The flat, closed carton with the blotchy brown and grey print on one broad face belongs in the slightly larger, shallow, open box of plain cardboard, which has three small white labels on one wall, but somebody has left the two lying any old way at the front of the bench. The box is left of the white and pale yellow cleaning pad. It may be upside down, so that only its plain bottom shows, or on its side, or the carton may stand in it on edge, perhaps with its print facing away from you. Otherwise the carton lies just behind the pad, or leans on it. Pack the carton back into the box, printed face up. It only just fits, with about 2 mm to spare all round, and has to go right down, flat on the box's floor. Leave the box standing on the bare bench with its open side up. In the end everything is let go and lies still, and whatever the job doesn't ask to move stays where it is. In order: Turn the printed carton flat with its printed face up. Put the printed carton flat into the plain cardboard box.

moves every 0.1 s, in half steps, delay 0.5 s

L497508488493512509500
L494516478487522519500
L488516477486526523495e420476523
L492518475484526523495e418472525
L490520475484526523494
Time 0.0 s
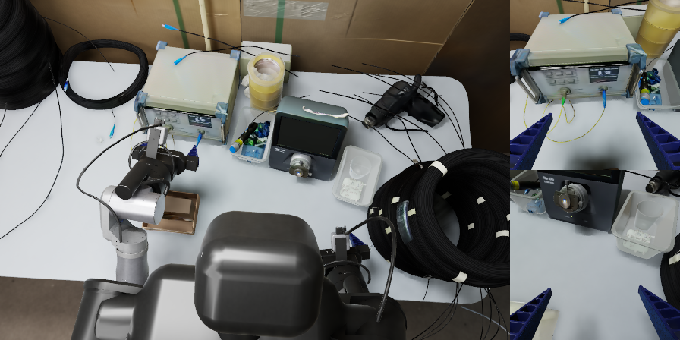C569 R547777312493557582599498510104e556714193 L442747368517557580598499480103e423743261

L496520474486528521500
L492520475486526523495
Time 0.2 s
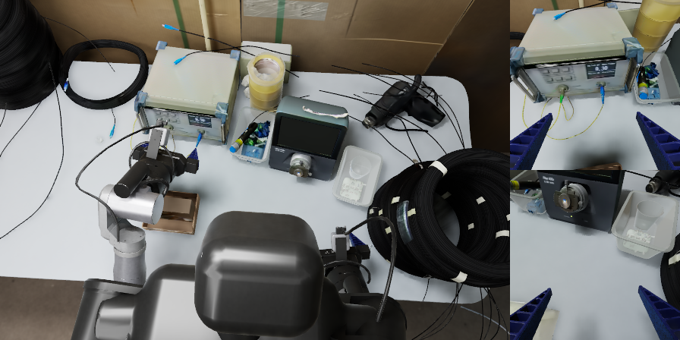C569 R547777312493557582599498510104e556714193 L442748366519561577597503474103e420742262

L492518475484526523500e448466528
L494518476484528523500e444460531
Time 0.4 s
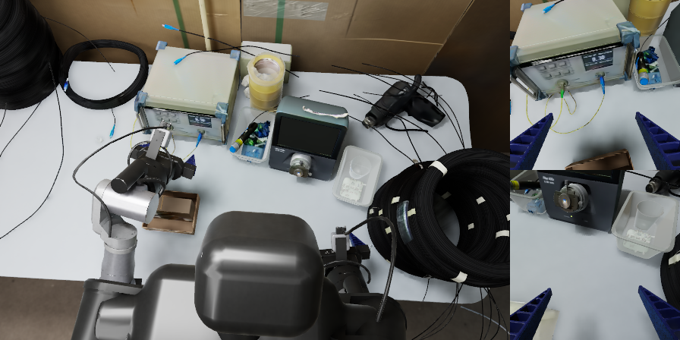C569 R547777312493557582599498510104e556714193 L441750363521566572593509465100e413740265

L490520477486528523500
L494520472484528523495
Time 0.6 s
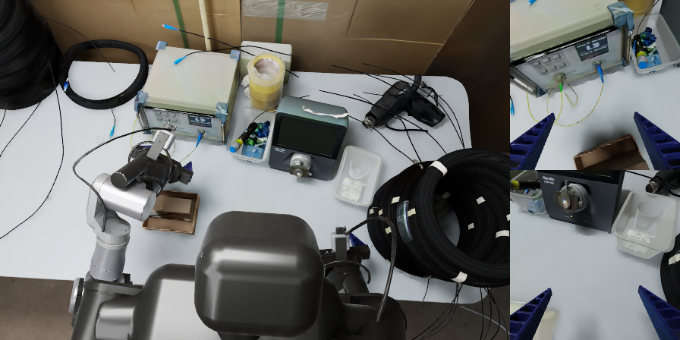C569 R547777312493557582599498510104e556714193 L440752360522572566588514456097e408738267

L492518473484526523495e458456531
L492518477486526521494e453448534
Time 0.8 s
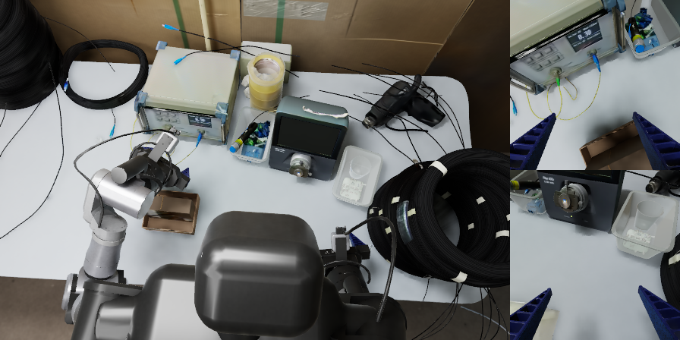C569 R547777312493557582599498510104e556714193 L439754358522577560582518446094e403735270

L488520475484526523500
L492520475484528523495
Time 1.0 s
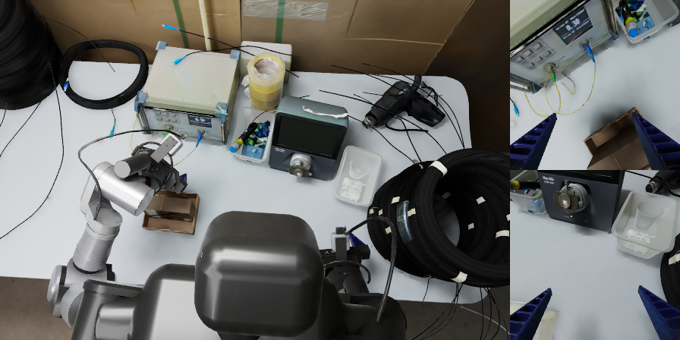C569 R547777312493557582599498510104e556714193 L438756355521582553575522437093e398731273

L494518474486528523500e479456536
L492518473484528523495e475450536
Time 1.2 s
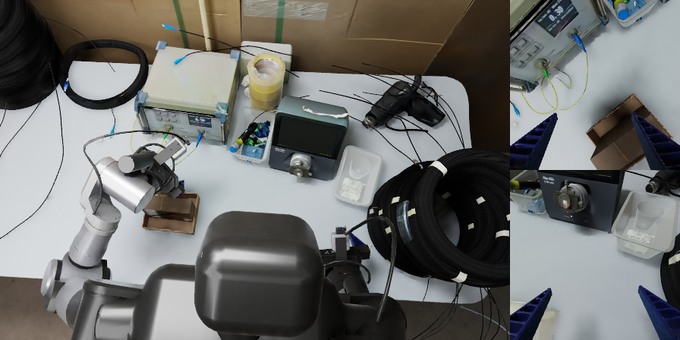C569 R547777312493557582599498510104e556714193 L438758352519587546567523429090e395728275

L490518475484526523500
L490520475484526523500
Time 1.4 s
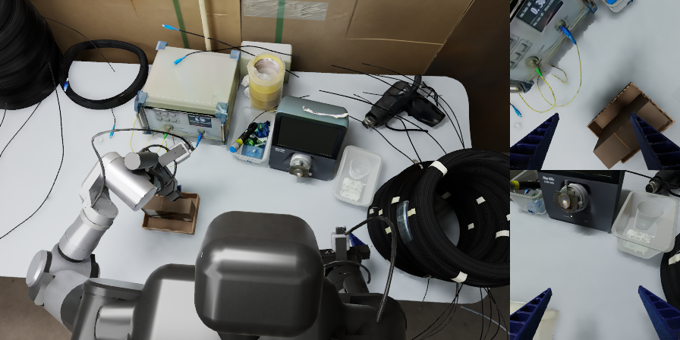C569 R547777312493557582599498510104e556714193 L437760349516590540558524422087e391723279

L492520475484528521500e495462535
L492518475484528521495e495456537
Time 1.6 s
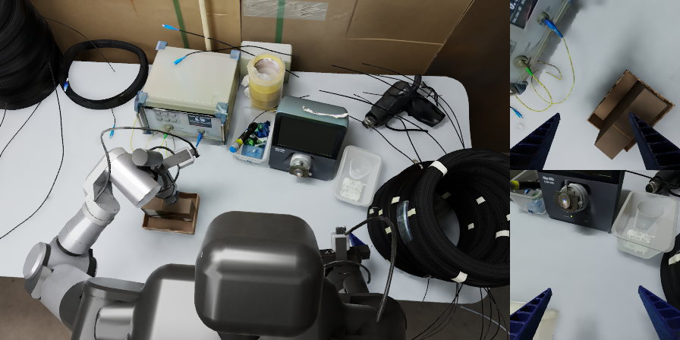C569 R547777312493557582599498510104e556714193 L436762347512594533547524415084e389720282

L486516477486526523495
L490516475486524521494
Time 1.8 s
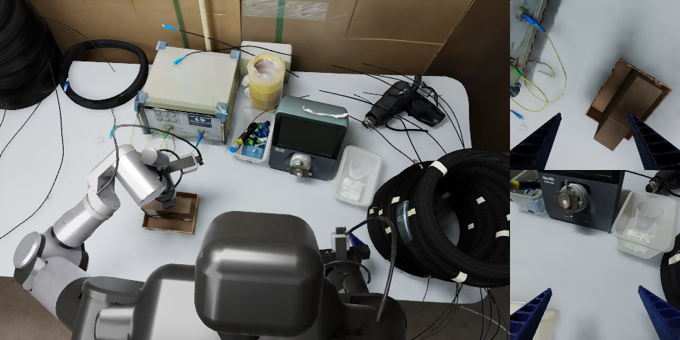C569 R547777312493557582599498510104e556714193 L435764344507596527537522410081e387716286

L494514480487522519500e508474529
L497512484491518515500e504468530
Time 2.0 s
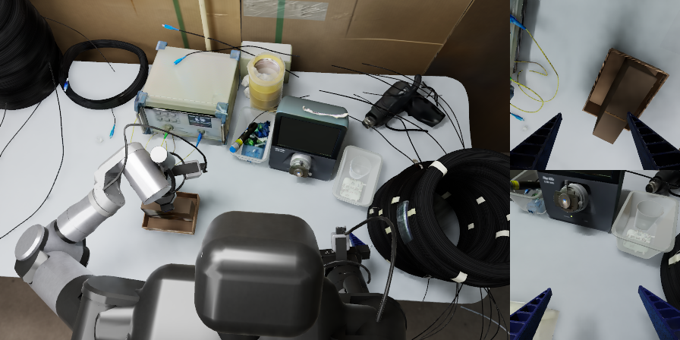C569 R547777312493557582599498510104e556714193 L435766341502598520526519405081e388713289

L493506493497508508500
L497506492495506506500
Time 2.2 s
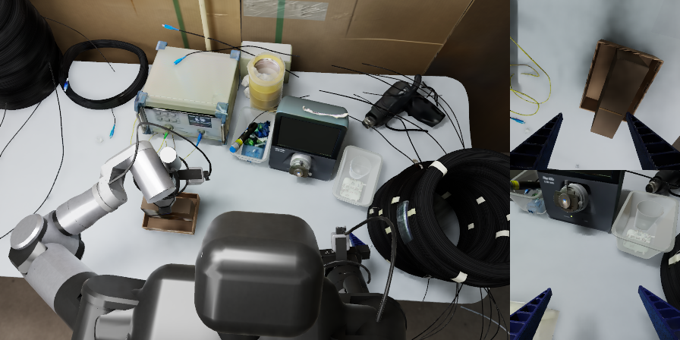C569 R547777312493557582599498510104e556714193 L433768339496599515515516402078e388709292

L497506492495510508500e504474520
L499508490493512509500e504468524
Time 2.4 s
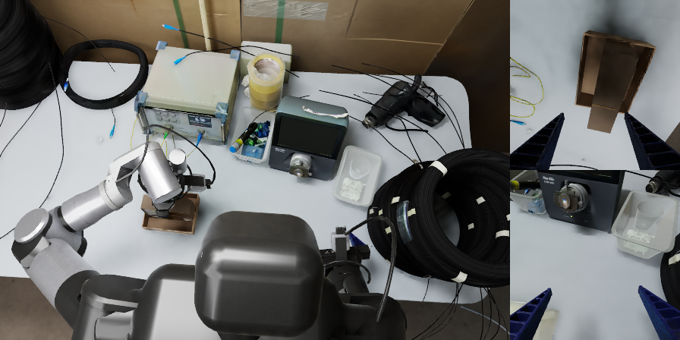C569 R547777312493557582599498510104e556714193 L433769336490599511506511401074e389708295

L491506491495510510500
L495506490495510510500
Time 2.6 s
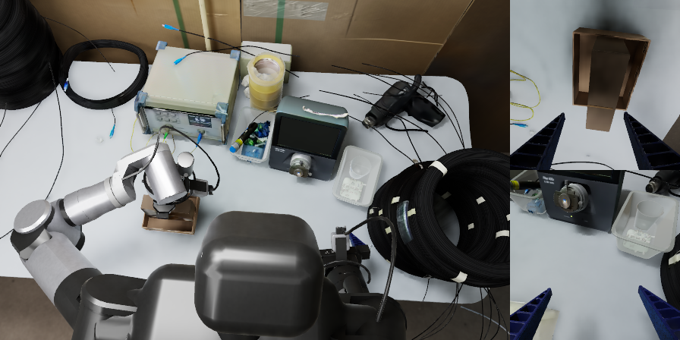C569 R547777312493557582599498510104e556714193 L432770335486599509500509400073e389705297

L498504494496508506500
Le499474512
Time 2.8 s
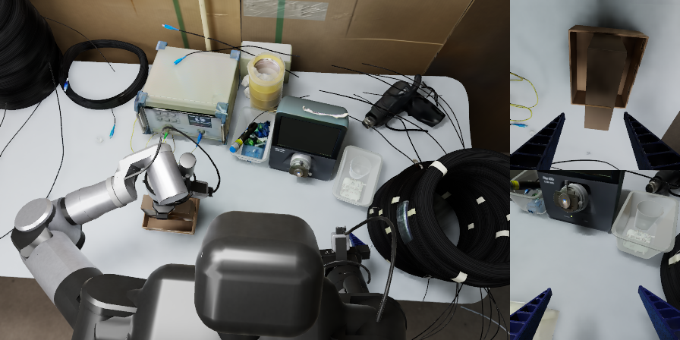C569 R547777312493557582599498510104e556714193 L432771334484598508498507400073e390704299

Le497474510
L496498502
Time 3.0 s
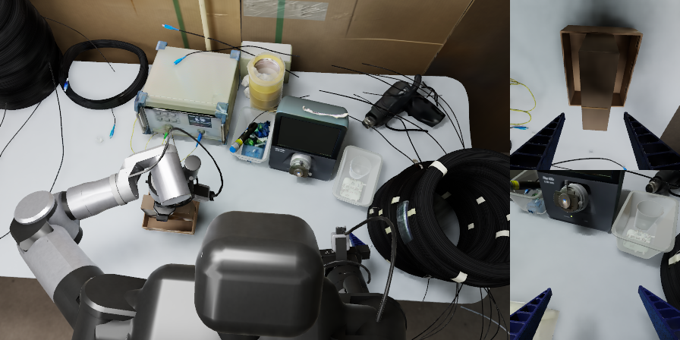C569 R547777312493557582599498510104e556714193 L432772333481598506494505400073e390702301

hold
hold
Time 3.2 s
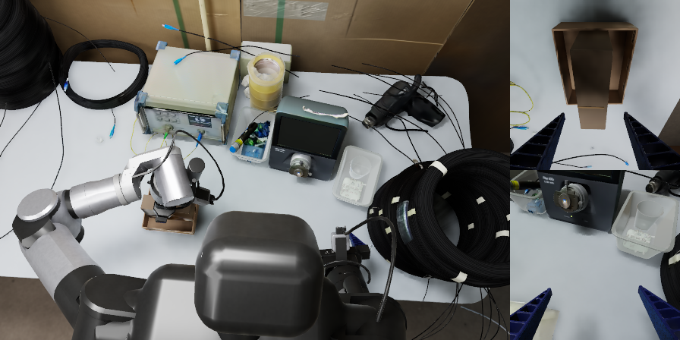C569 R547777312493557582599498510104e556714193 L431772332478597505490503401073e391701302

hold
hold
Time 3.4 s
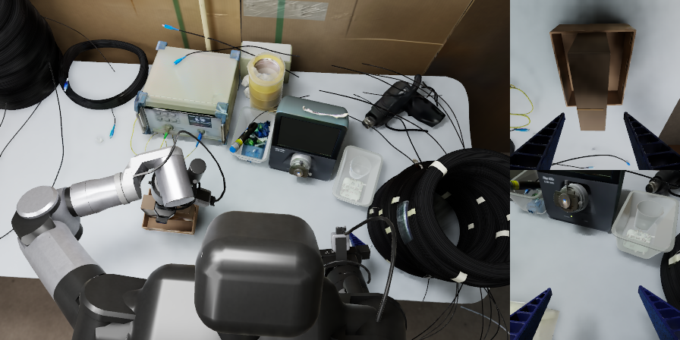C569 R547777312493557582599498510104e556714193 L432772332478597505489503401073e391699303

R503504514484500505500 L502482500500500500460
R508508525469500511500 L504462500500500500460
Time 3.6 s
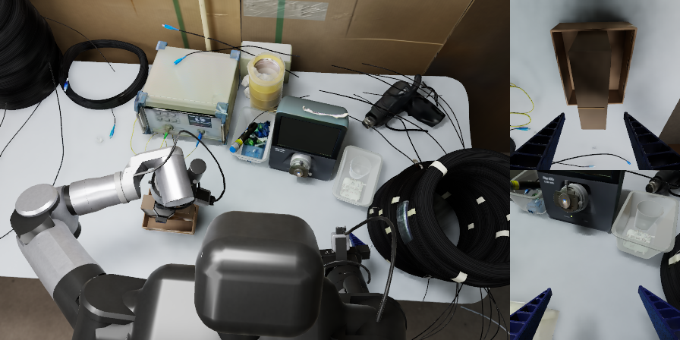C569 R547777312493557582599498510104e556714193 L431772332478597505489503401073e391698303

R511496541469498509500 L502440504500500500464
R511498539469500509500 L500428502500500500484e493434517
R506494530480500506500 L500450504502500500494e493436515
R504496526482504505500 L496470502503490490500
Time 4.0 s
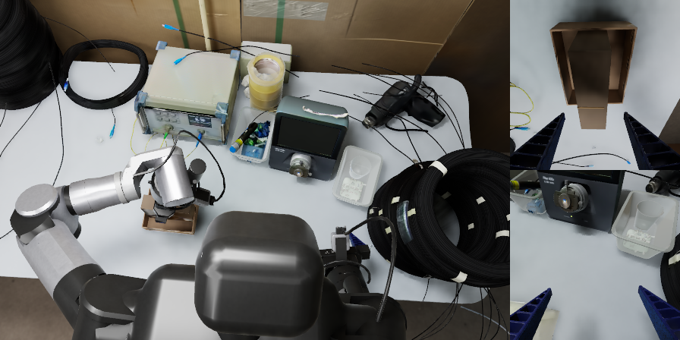C569 R547778312493560580600500510104e557715195 L431772332478597505489502401067e391698303

R502506520473508510500 L494480495498480480500
R496500526473514514500 L488476497498474474500
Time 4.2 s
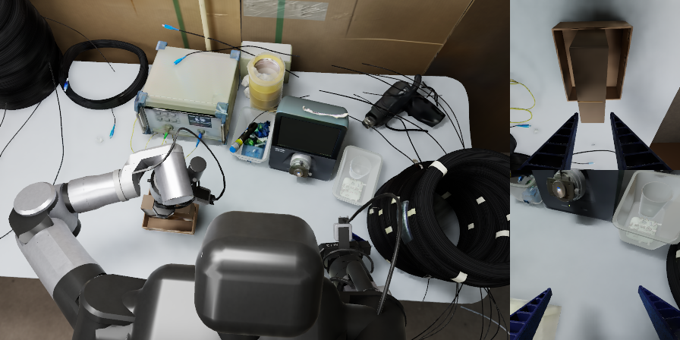C569 R547780314490569571599505509104e562721202 L432768331478597504489502401036e391696304

R492498523475518514500 L490480495498472472500e450450454
R479498516479524514495 L488482495498472472500e452448450
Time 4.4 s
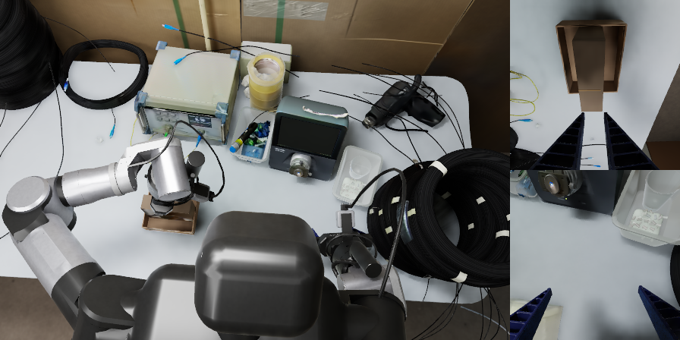C569 R548779318488576564599509508104e567727211 L432761331478597504490502401025e390690305

R475496512481528514494 L488484495498472474500
R470496506481530516494e498510554 L488486495498472472500
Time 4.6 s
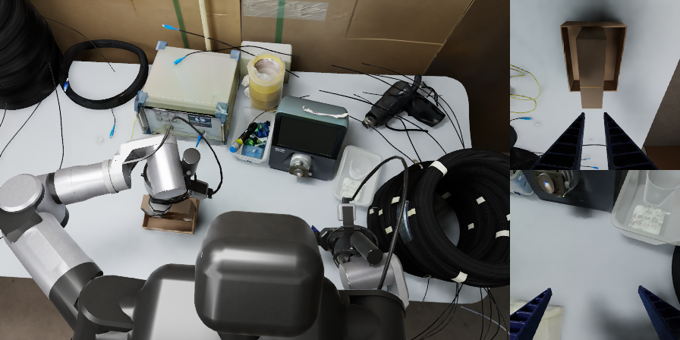C569 R548780319486581557599513505104e569731219 L432759331483598503494502400025e388686304

R470496506483530513500e508504552 L488486495498472472500
R472498504483528511495 L485486493498472474500
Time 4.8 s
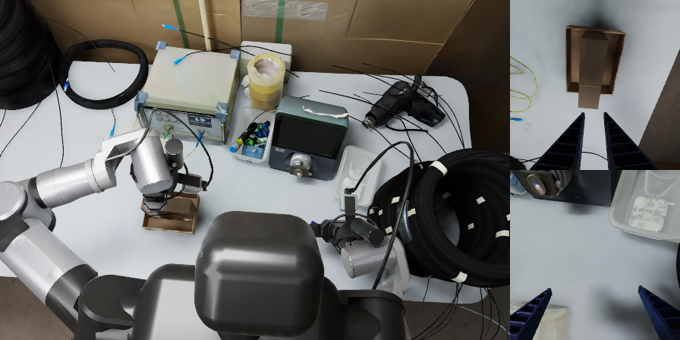C569 R548780321485585550598518498104e570735228 L431756331493600501504501400025e383683300

R470498504481530514500 L487488493498472474500
R470498504481532516495e494502545 L487490493498472472500
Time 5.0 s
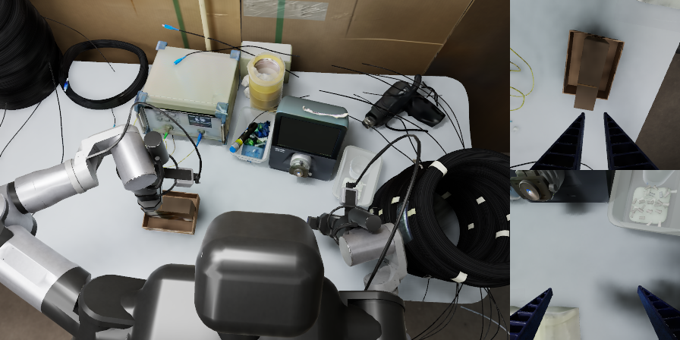C569 R546780322486588545597522487100e569737236 L430754330503600500514499401025e378677295

R470496504483532515500e505498542 L487492493498472472500
R472498502481530512500 L487498491496472474500
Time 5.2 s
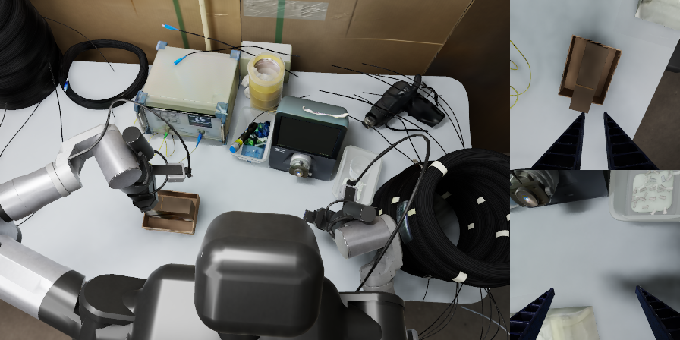C569 R542779323485590540593527474097e568738241 L429753329513599500524496403025e374674289

R470498504481530514500 L487502491496472474500
R470498506483530515495e517490537 L487504489496472474500
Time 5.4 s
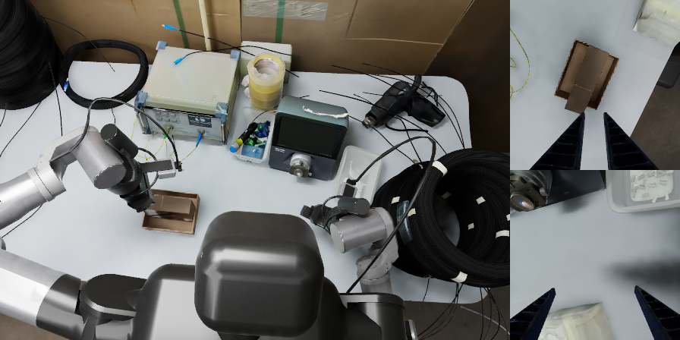C569 R540779323485592536588529463094e567739246 L429751329523597501533493406025e371669283

R472498502481530514495e527486534 L485504487496472474500
R472498504481530512494 L487506487496472474500
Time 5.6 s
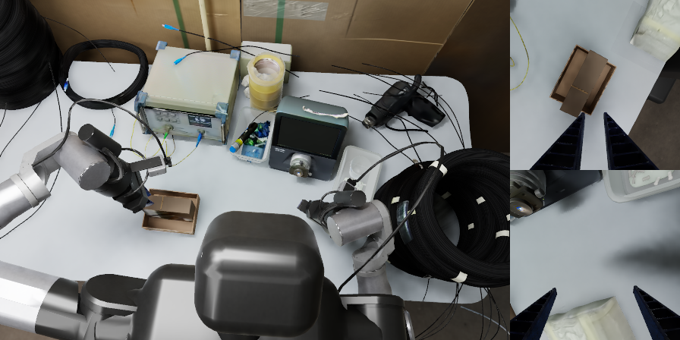C569 R536779323484593532581531450091e565740250 L428750328534594503541488409025e369664277

R472498504483530513500 L485510489496470474500
R470498502481532516495 L487510489496470474500
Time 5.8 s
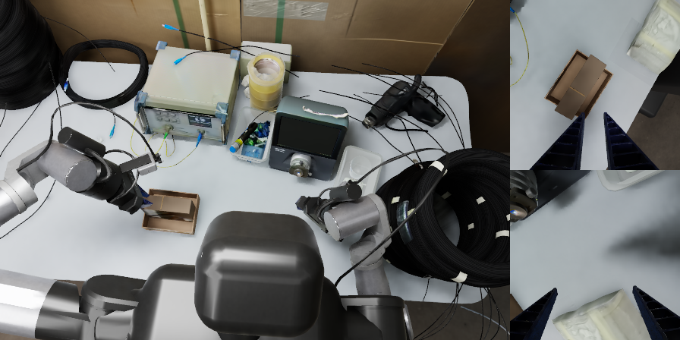C569 R533779324483595527573531439090e565739254 L428750327543590505548483414025e369660273

R470496502481532514500e506492524 L489512489490470481500
R484498503491516507500e518490519 L493506493499484484500
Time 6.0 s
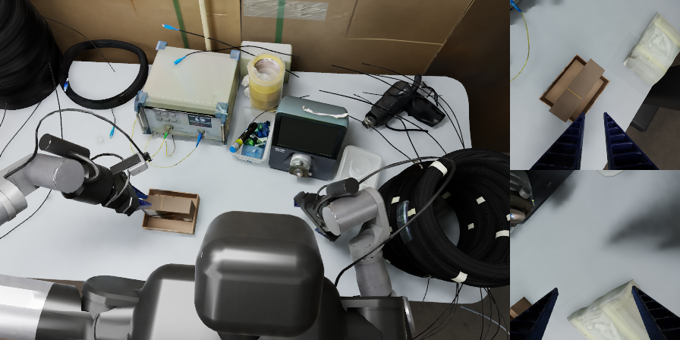C569 R530778324480595523563530429087e566739257 L427749326551585509554476419025e369655270

R484500503491516507500 L494500496501490492500e488520471
R490500501490514505500 L500498496501488490500e487524469
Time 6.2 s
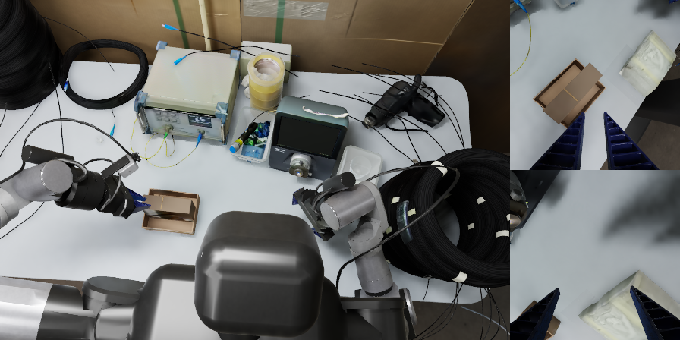C569 R527778324478596519553528420084e567738260 L426750326559580514559470425025e370652268

R494498500496504502500e525488510 L502500498501490490500e490518477
Re533486505 L504500500502494494500e493514487
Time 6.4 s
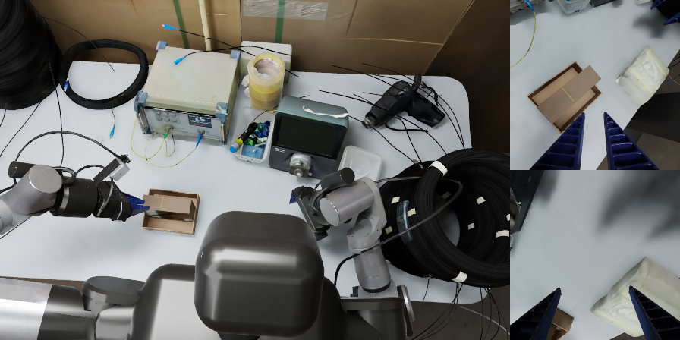C569 R524778324475596515541525412081e566738262 L426751324564575518564463432025e370651266

L504498502
hold
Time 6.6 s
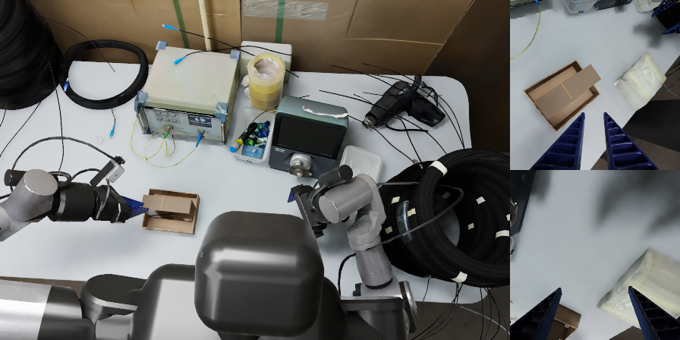C569 R522778325473595513535523409080e567737264 L425751324565574520566460437025e369652265

hold
hold
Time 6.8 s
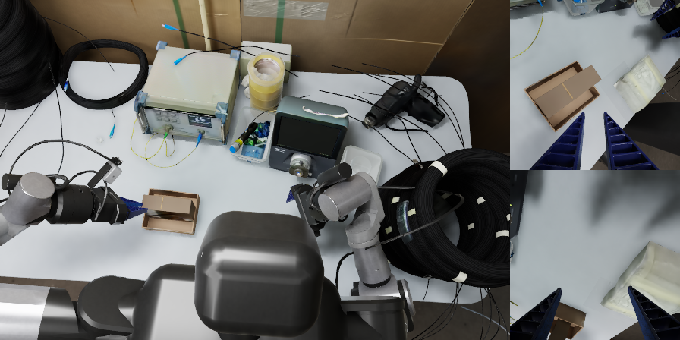C569 R521777325472595512531521407080e567737265 L424751323566572522567458439025e369653263

hold
L502508502501512510500
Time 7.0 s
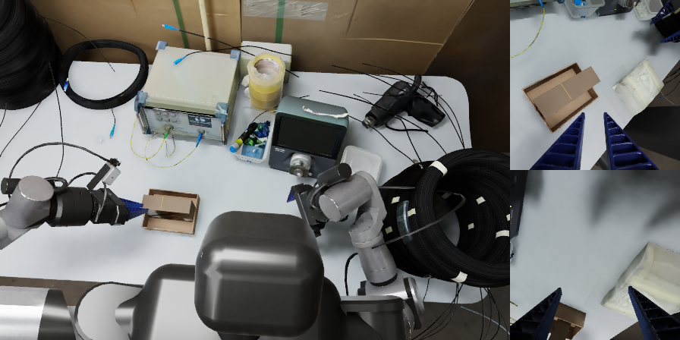C569 R522777325472595512532521407080e570735265 L425751323566571524567457440025e368655262

L504516506502522520500
L511516509502526524508
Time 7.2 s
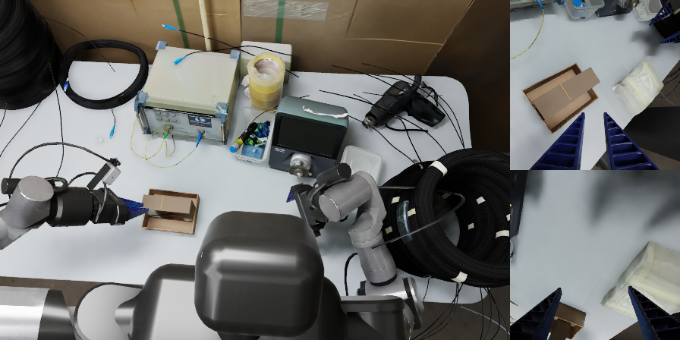C569 R521777325472595512532521407080e570735265 L425751323567571524567457439025e368655262

L511516509502528526508
L513514509504528524509
L513514509504528524505
L511516507502526524507
